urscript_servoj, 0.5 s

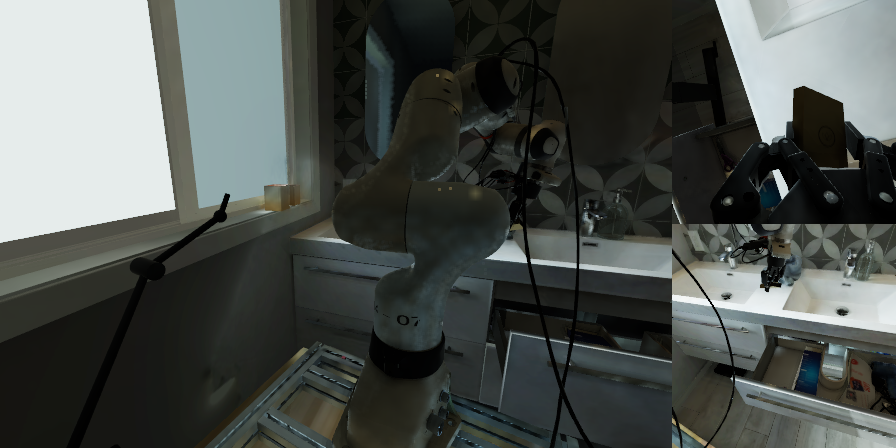R joints 8 40 -32 -77 33 100 70, 676 -118 82, -9 27 -96, 98 -13 -13, 51. Camera -429 -132 324, 83 52 -23, 53 -85 -1
servoj([0.1393, 0.7065, -0.5606, -1.3436, 0.5793, 1.7392, 1.2162])
rq_move(100)

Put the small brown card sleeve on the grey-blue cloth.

servoj([0.1179, 0.8451, -0.5444, -1.1607, 0.7109, 1.7968, 1.6033])
